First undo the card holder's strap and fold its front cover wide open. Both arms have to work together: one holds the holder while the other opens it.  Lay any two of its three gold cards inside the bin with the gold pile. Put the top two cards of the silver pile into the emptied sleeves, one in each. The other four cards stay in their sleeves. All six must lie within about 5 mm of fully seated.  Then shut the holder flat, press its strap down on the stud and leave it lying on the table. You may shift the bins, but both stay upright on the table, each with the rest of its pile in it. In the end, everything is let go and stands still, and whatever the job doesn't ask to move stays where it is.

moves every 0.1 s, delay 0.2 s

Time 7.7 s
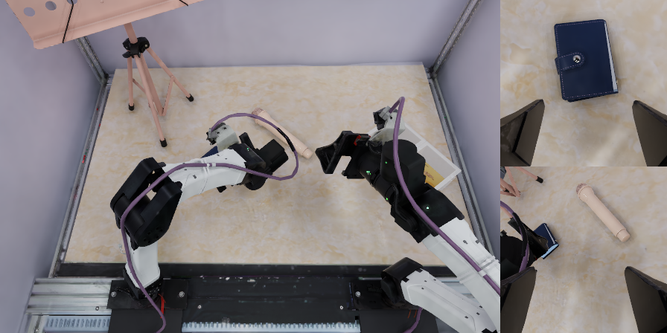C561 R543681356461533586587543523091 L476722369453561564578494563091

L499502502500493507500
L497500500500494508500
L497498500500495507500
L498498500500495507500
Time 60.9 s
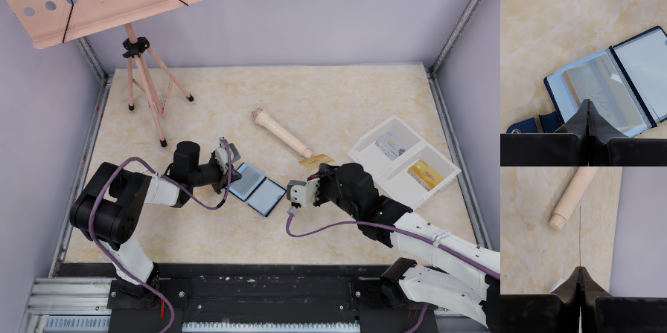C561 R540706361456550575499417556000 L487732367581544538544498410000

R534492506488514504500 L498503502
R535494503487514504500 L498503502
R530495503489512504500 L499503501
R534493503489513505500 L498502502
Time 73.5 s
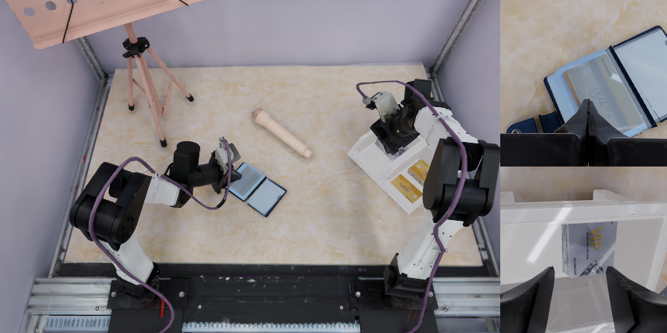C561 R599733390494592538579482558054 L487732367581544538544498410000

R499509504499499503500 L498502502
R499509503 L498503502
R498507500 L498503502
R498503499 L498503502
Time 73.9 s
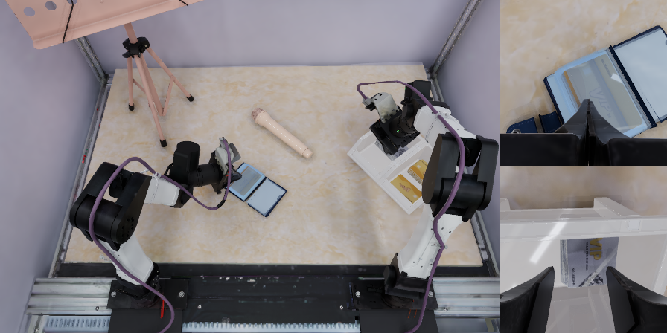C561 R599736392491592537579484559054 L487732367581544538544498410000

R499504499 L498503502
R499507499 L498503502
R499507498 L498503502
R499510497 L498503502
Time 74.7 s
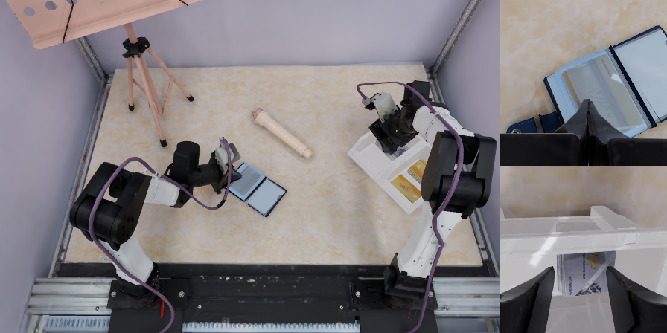C561 R600737394491592539579483559054 L487732367581544538544498410000

R498509491 L498502502
R498509491497499501500 L498502502
R498509490497499501500 L499503501
R498508491497499501500 L498503502
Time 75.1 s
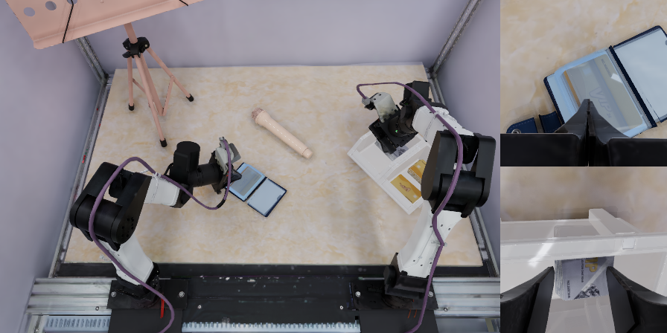C561 R600737394491592539579483559054 L487732367581544538544498410000

R499506493 L498503502
R499502497 L498503502
R499502497 L498503502
R499502497 L498503502
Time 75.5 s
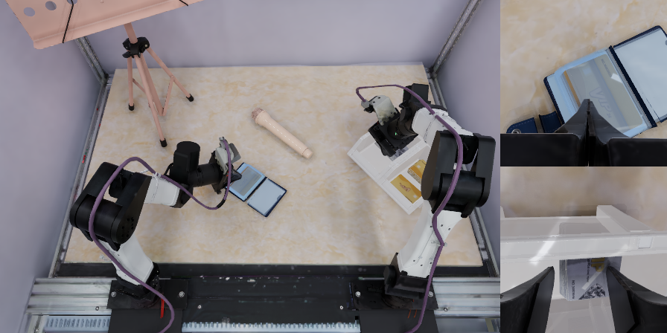C561 R599739392490592538578484560054 L487732367581544538544498410000

R499502497 L498503502
R499502497 L498503501
R499502497 L499503501
R499502497 L498503502
R499502497 L498503502
R499502497 L498502502
R499502497 L499503501
R496502495 L499503501
R493501493 L498503502
R490501491 L498503502
R488501489 L498502502
R490501488497501501500 L498503502
R488501488496501501500 L498502502
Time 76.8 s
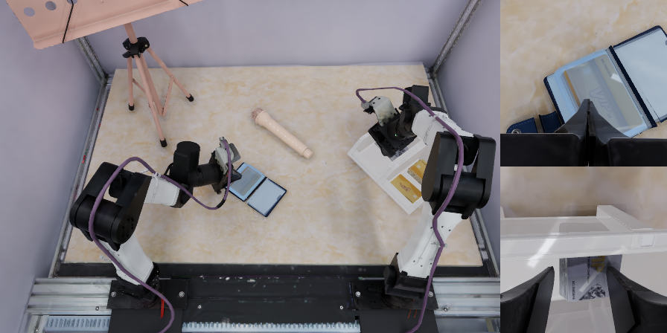C561 R599739392490591540578482560054 L487732367581544538544498410000

R486501487496501501500 L498502502
R485501487496501501500 L499503501
R486501488496501501500 L498503502
R488501490495501501500 L498503502
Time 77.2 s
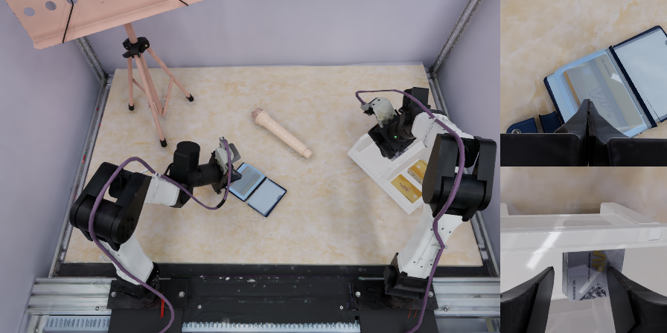C561 R598739391490591540578482560055 L487732367581544538544498410000

R491502492497502499500 L498503502
R491502493498502497500 L498503502
R492502493499502496493 L498503502
R493502494500501495493 L498503502
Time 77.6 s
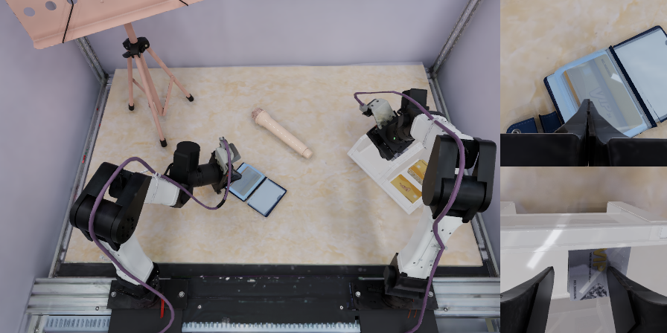C561 R598739390491591541578481560055 L487732367581544538544498410000

R494502495501502494490 L499502501
R494502495502501493494 L499503501
R495502495502501492492 L498503501
R495502495502501492495 L498503502
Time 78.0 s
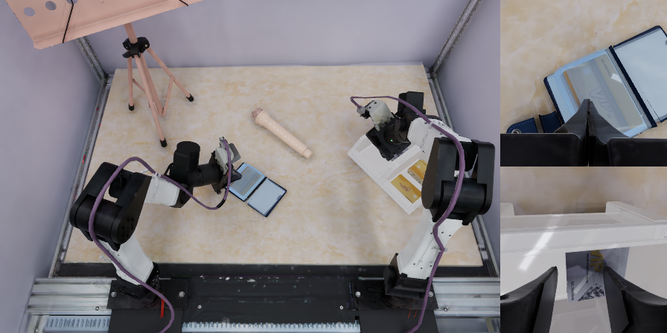C561 R598739391496589545577474558045 L487732367581544538544498410000

R496502496502501492492 L498502502
R497502497502501492494 L498503502
R496502496501501494495 L498502502
R495502496499501496500 L498502502
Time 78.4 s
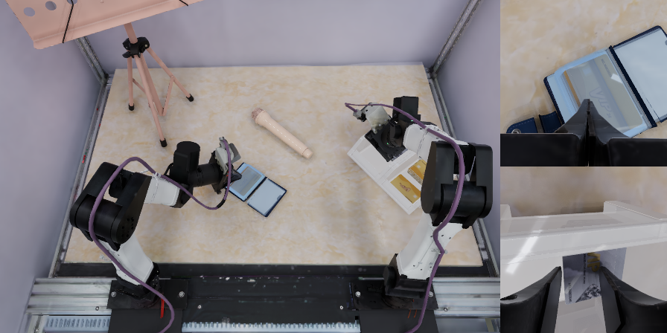C561 R598739391503587550575465556036 L487732367581544538544498410000

R495502495498501498500 L499503501
R495501495 L499503502
R495502495 L498502502
R495502495 L498502502
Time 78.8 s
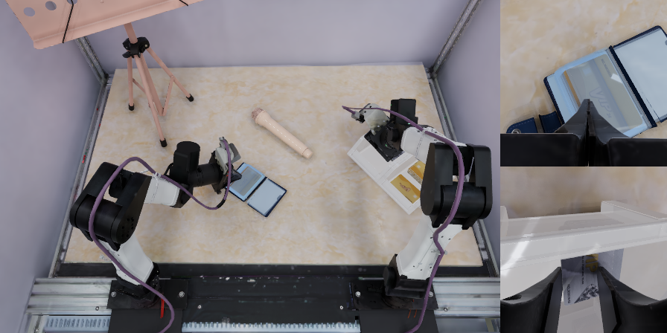C561 R599739391505586551574463556035 L487732367581544538544498410000

R495501495 L498503502
R496501496 L499503501
R497501496 L498503502
R498501497 L498503502
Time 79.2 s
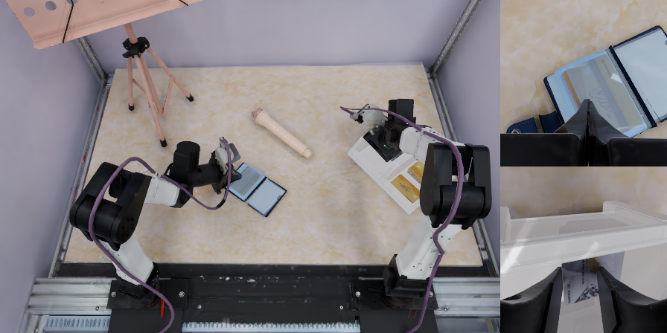C561 R598739391507586550574462556035 L487732367581544538544498410000

R498501498 L498503502
R498500498 L498503502
R498500498 L498502502
R498500499 L498503502
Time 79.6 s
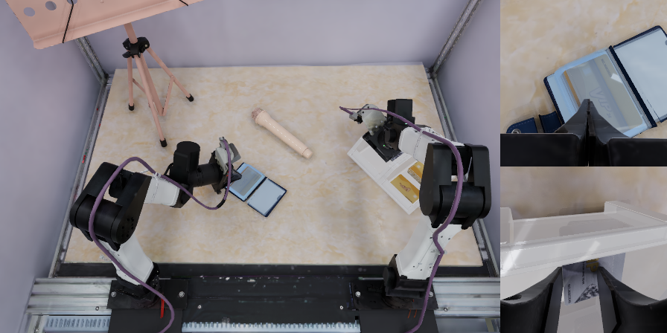C561 R598739391507586550574462555035 L487732367581544538544498410000

R499500499 L499503501
L499502501
L498503502
R499500499500499500466 L498502502
R498500499500499500466 L498503502
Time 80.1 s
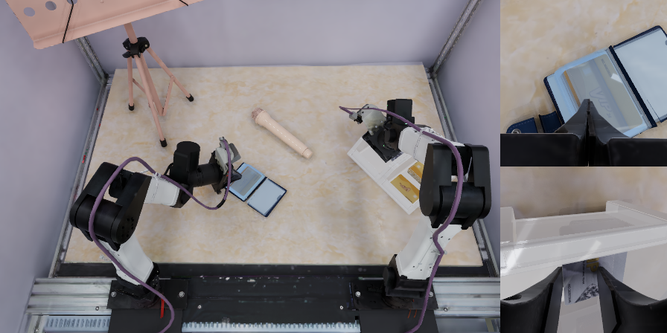C561 R597739390507587550574462555035 L487732367581544538544498410000

R500498499499499500474 L498503502
R503503499497500500485 L498503502
R504499500497500500487 L498502502
R505496501497500500487 L499503501
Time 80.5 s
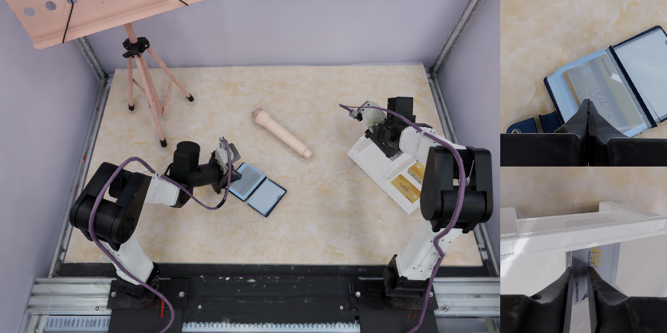C561 R597736391507585552574461555015 L487732367581544538544498410000

R508493503498500500488 L498503502
R510490505499500500489 L498503502
R513487508500499500490 L498502502
R514485510500499500492 L499503501
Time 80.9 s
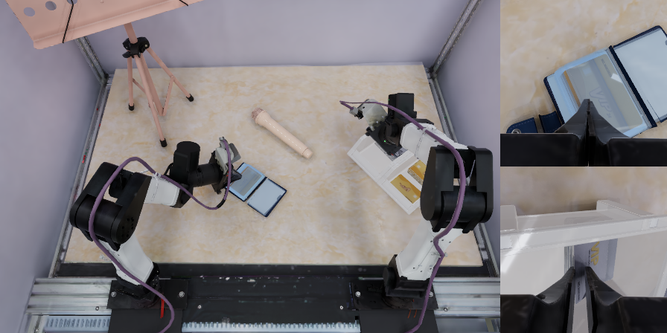C561 R597733391507587549574463556010 L487732367581544538544498410000

R518484513501499500493 L499503501
R522484517502499499494 L498503502
R522481517503499498495 L498503502
R522476517504499497500 L498502502
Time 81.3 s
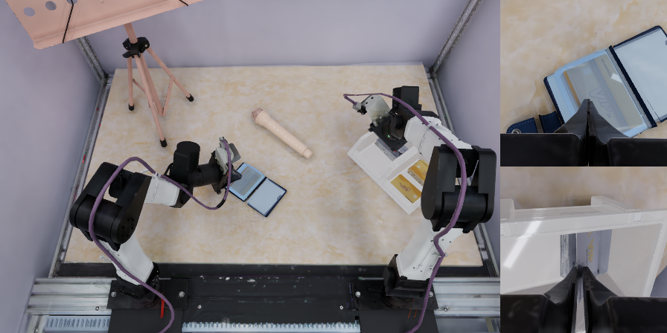C561 R598730391504589546575467557005 L487732367581544538544498410000

R519469515505499496500 L499502502
R515463513505499496500 L498503502
R513468515507499496500 L498503502
R514471519509499495500 L498503502
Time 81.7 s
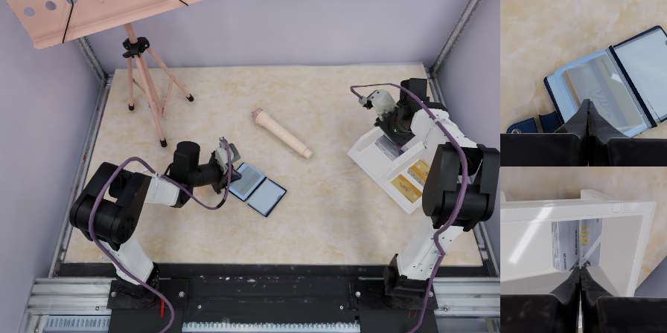C561 R600727390503591541576471558001 L487732367581544538544498410000

R514475521511499495500 L498503502
R515476521511499494500 L498502502
R516476522511499494500 L498503502
R516476522512499494500 L498503502
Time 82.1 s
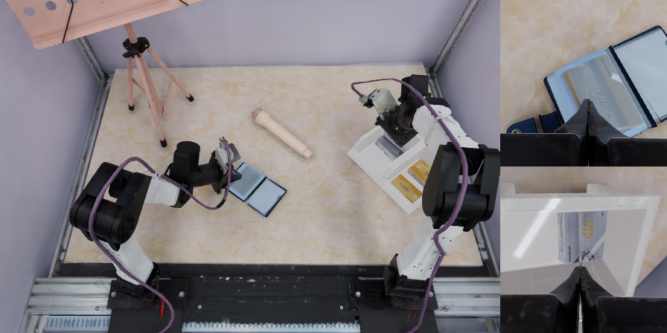C561 R599725389501592540576473559001 L487732367581544538544498410000

R516477522511500494500 L498502502
R513481518510500495500 L499502501
R509484516509500496500 L499503501
R505488513507500497500 L499502501
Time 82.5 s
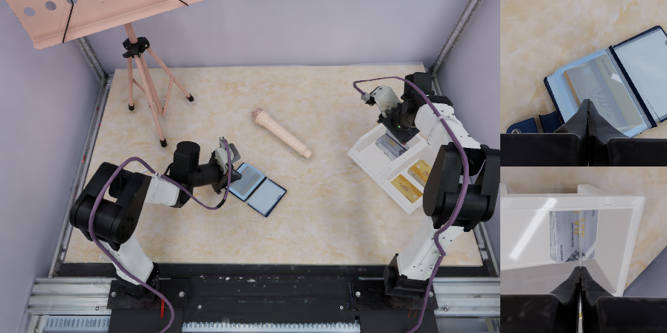C561 R602722392503590543575470559001 L487732367581544538544498410000

R502492508505501498500 L498503502
R501496505 L498503502
L498503502
L498503502
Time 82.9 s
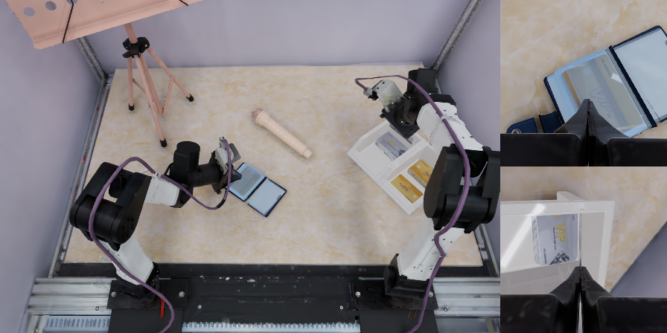C561 R603719395506587549574463557001 L487732367581544538544498410000

R498502498 L498503502
R498502498 L498503502
R498502498 L498502502
R498502498 L498503502
R498502498 L498503502
R499502498 L498502502
R499502498 L499503501
R500502498 L499503501
R489485490499500501504 L499503501
R479467481 L498503502
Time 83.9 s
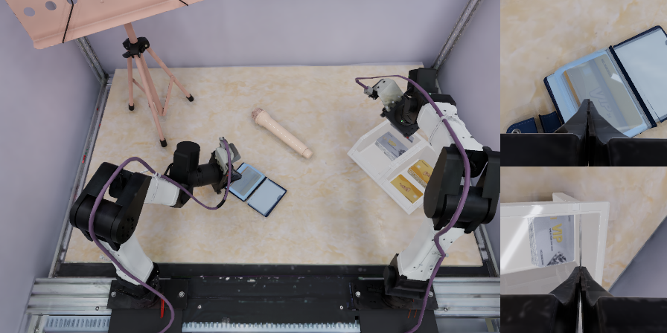C561 R604719395506587549574463557002 L487732367581544538544498410000

R470457473500498501500 L498502502
R462454470501495500500 L498502502
R460470472504488500500 L498503502
R461488473505483500500 L498503502
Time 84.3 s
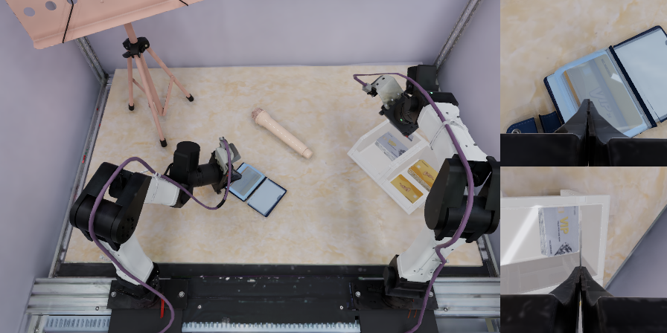C561 R597707391505585553573461556002 L487732367581544538544498410000

R461505473505478499500 L498503502
R459510479507474499500 L498502502
R456505487510471499500 L498503502
R454501491513470500500 L498502502
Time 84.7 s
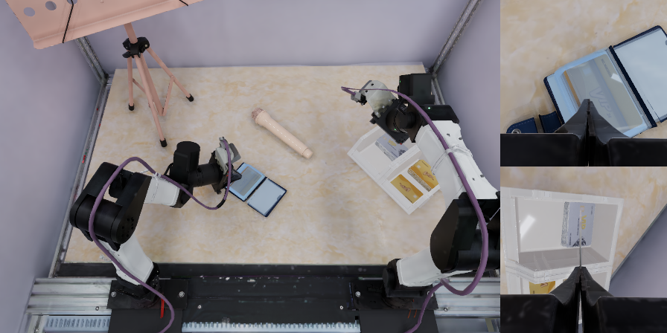C561 R587702381497581559564456563002 L487732367581544538544498410000

R454498492514470500500 L498503502
R453499491515470500500 L498503502
R453501490514470500500 L498503502
R452502490514469500500 L499502501
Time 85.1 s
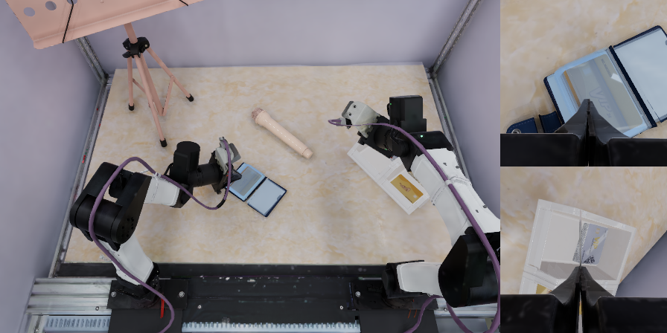C561 R575702376482573566547448571002 L487732367581544538544498410000

R452504490514469499500 L499503501
R452505489515469499500 L499503501
R450508487515469499500 L498503502
R449508485515470500500 L498502502
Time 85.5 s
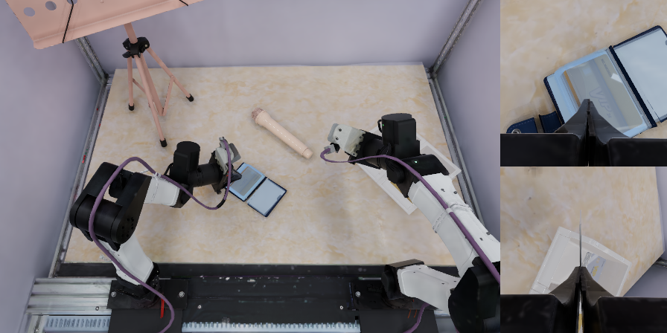C561 R562702371465564568528438573002 L487732367581544538544498410000

R461505491512477500500 L498503502
R461506491511478500500 L498503502
R459508490512478500500 L498503502
R462510489510480500500 L498502502
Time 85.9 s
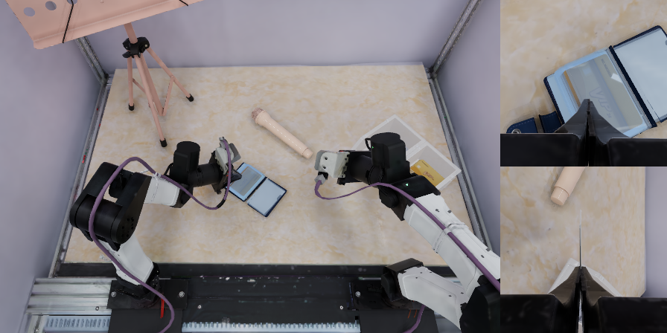C561 R551704366451557566512430570002 L487732367581544538544498410000

R460514485510478500500 L498503502
R459512486512478500500 L498502502
R463511488511480500500 L498503502
R460514485511478500500 L499503502
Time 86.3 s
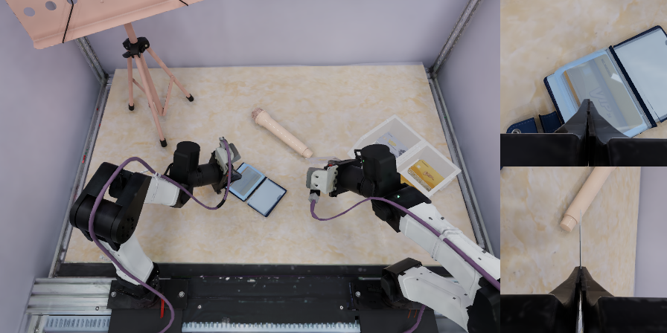C561 R541707362440552561500424565002 L487732367581544538544498410000

R459514486512478501500 L499503501
R463515487511480500500 L499503501
R461517484511478500500 L498503502
R459514484513478501500 L498502502
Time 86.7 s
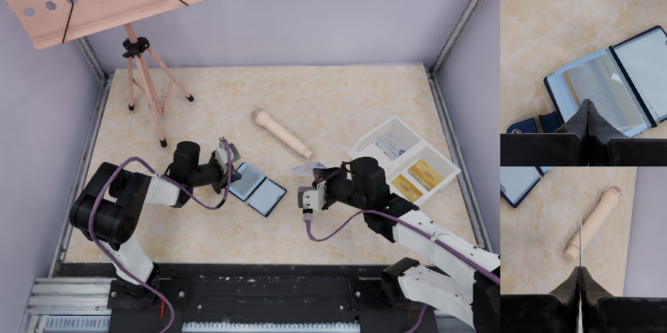C561 R531713356430548553488419557002 L487732367581544538544498410000

R463511485512480502500 L498503502
R461514483513478501500 L498502502
R460513485514477502500 L498503502
R465510488513480502500 L498503502
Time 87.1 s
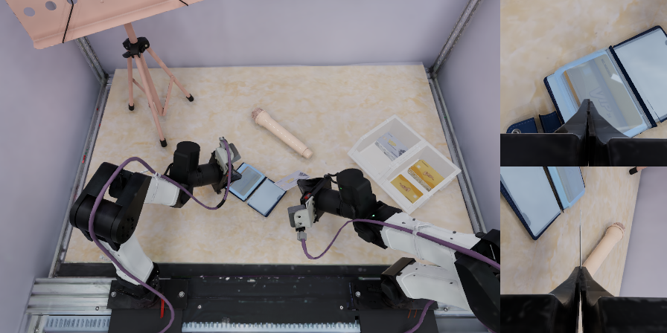C561 R521718352422544544479415548002 L487732367581544538544498410000

R467514494511482502500 L498503502
R472510500511484503500 L498503502
R472511504510485503500 L498503502
R474509505509486503500 L499503501
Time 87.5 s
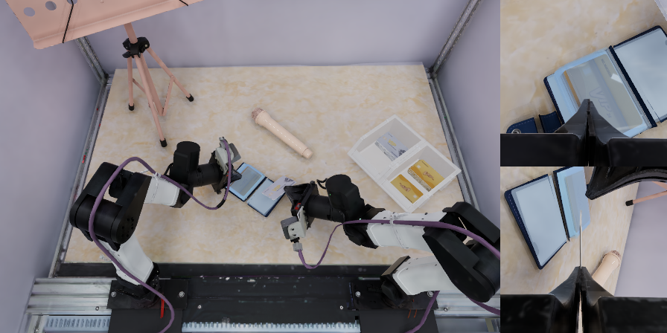C561 R513724351416541536473412538002 L487732367581544538544498410000

R476500507510488504500 L499502502
R479495508509490504500 L499503501
R483497506508491504500 L498502502
R485501504506492503500 L498502502
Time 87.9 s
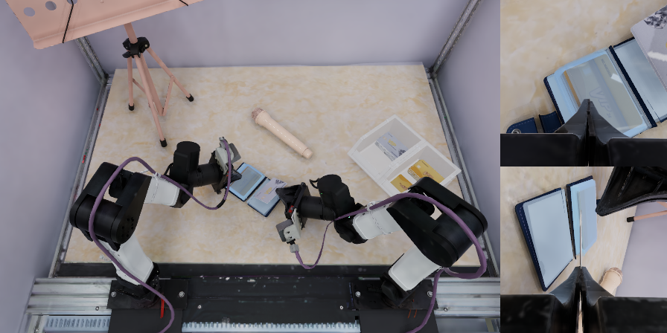C561 R508728352413540530470410532002 L487732367581544538544498410000

R486504503505492502500 L498503502
R487505502504493501500 L498502502
R488504503504493501500 L498503502
R490503502503494501500 L498503502
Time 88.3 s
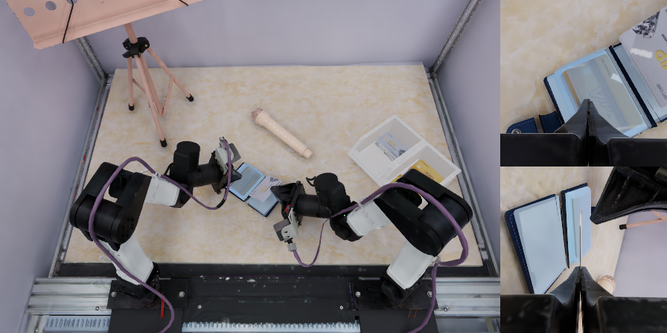C561 R505729353412538528470409528002 L487732367581544538544498410000

R492503500502494501500 L498503502
R494502499502495501500 L498503502
R495502499502495501500 L499502501
R495503499501496500500 L499503501
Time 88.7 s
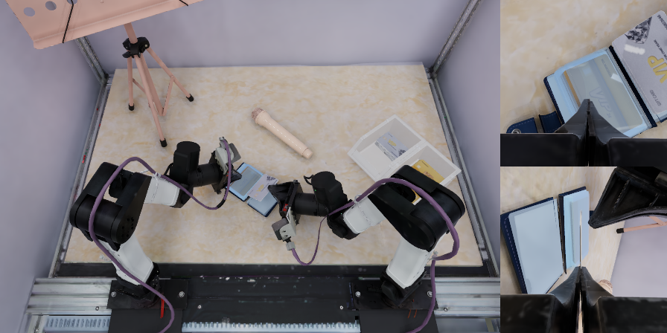C561 R504729354411537527470408526002 L487732367581544538544498410000

R496504499501496500500 L499503502
R497503500 L498503502
R498502500 L498503502
L498502502
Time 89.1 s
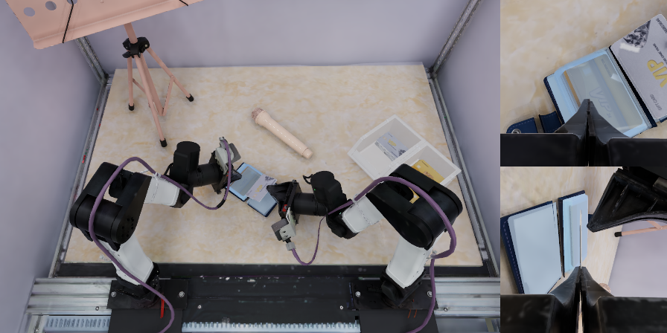C561 R503730354410537525469408524002 L487732367581544538544498410000

L498503502
L498503502
L498503502
L498502502
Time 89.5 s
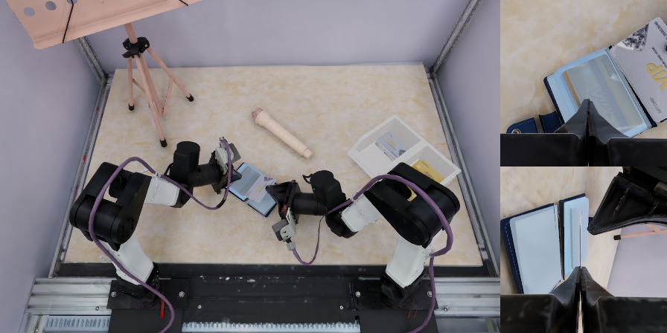C561 R502730354410536523469408523002 L487732367581544538544498410000

L498503502
R498501502500503500500 L498503502
R495502504500506500500 L499503501
R493502505500508500500 L499502501
R494502506499508500500 L499503501
R495500503499506500500 L498503502
R498499503499505500500 L498503502
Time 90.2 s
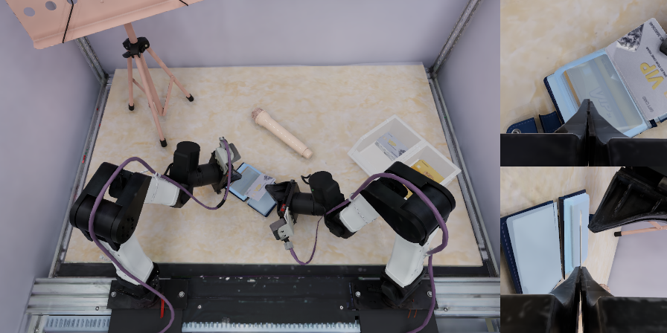C561 R501731355411536527470408524002 L487732367581544538544498410000

R499502501499504500500 L498503502
R499504500 L498503502
R498506499 L498503502
R498507498 L498503502
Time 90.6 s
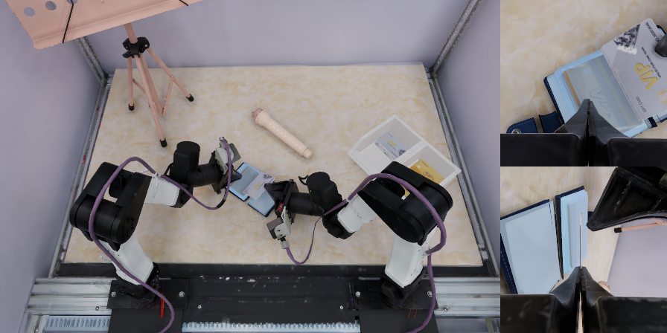C561 R501731356412536530470408524002 L487732367581544538544498410000

R498504498 L498502502
R499503498 L498503502
R499503498 L498503502
R499502498 L498503502
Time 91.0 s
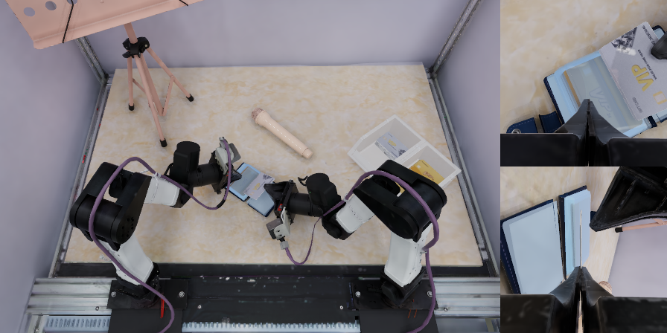C561 R501732356411536530471407524002 L487732367581544538544498410000

R499502497 L498502502
R499502497 L499502502
R499503497 L499503502
R500503498 L498503502
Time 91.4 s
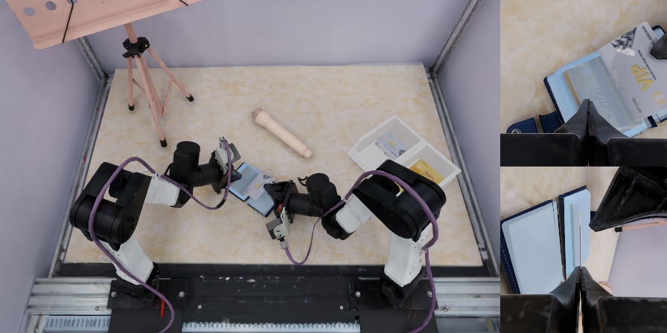C561 R501732356412536530471407524002 L487732367581544538544498410000

R501503499 L498503502
R502503499 L498503502
R502503499 L499502502
R502503499 L498503502
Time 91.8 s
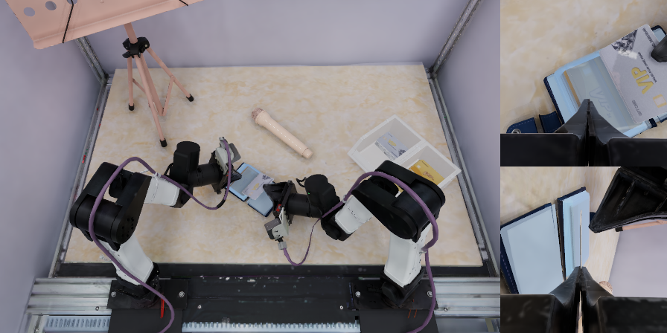C561 R500732356412535531472407525002 L487732367581544538544498410000

R502503499 L498503502
R501501497499499499500 L498503502
R500499495 L499503501
R500501495 L499503501
R500503495 L498503502
R500503495 L498502502
R500502495 L498502502
R500502495 L499503502
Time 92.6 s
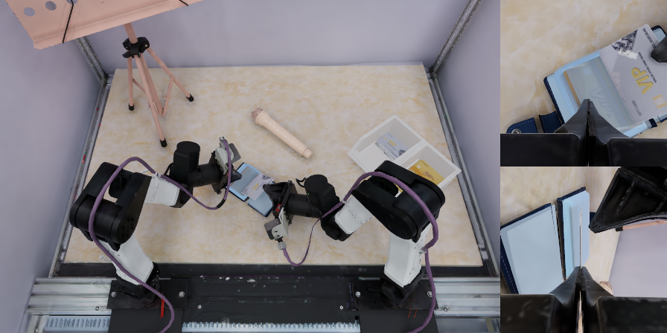C561 R500732356412536531471407525002 L487732367581544538544498410000

R501502495 L498503502
R501503495 L498503502
R501503496 L498502502
R501502496 L498503502
R500502497 L499502502
R500502497 L498503502
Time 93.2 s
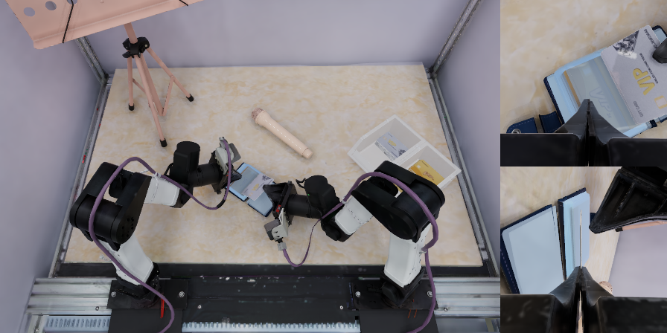C561 R500732355412535531472407525002 L487732367581544538544498410000

R500502498 L499503501
R500502498 L498503502
R500502498 L499502502
R500502498 L498503502
R500502499 L498503502
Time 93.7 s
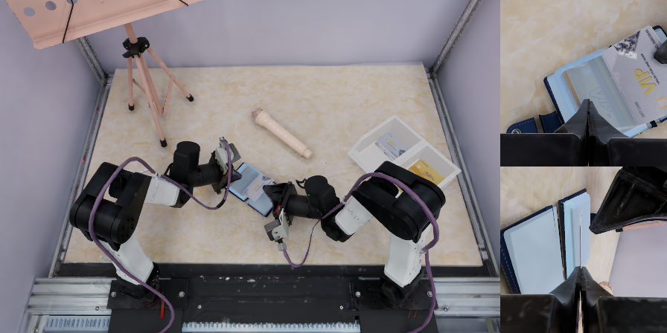C561 R500732355412536531471407525002 L487732367581544538544498410000

R500502499 L498502502
R500502499 L498503502
R500502499 L499503502
R500502499 L498503502
R500502499 L498503502
R504492496499500500490 L498503502
R508481493498502500500 L499503501
R520470488495509500500 L499502501
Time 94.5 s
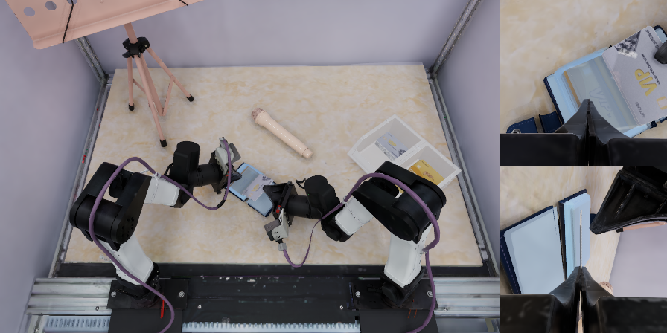C561 R500732355412536531471408525002 L487732367581544538544498410000

R527457489495517502500 L498503502
R534457502494523503500 L498503502
R540467515492527501500 L498503502
R536485521492524499500 L499502502
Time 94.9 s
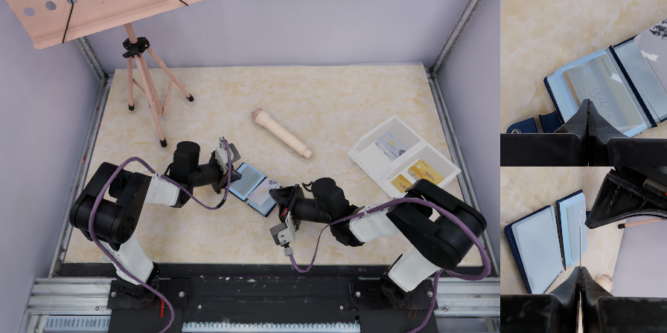C561 R506720348413537534474409532002 L487732367581544538544498410000

R539492525491524497500 L498503502
R541486530492525498500 L498502502
R536479530495523500500 L498503502
R535468533497524503500 L498503502
